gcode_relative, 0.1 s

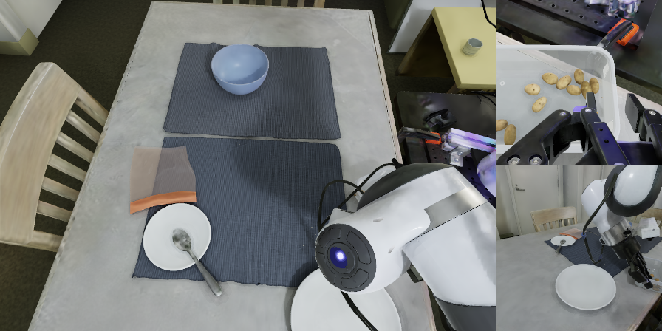R 255 149 40, -62 -27 -74, -41 91 0, 35. Camera 560 297 595, 4 -46 -89, -100 -7 0

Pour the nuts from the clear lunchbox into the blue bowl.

G4 P0
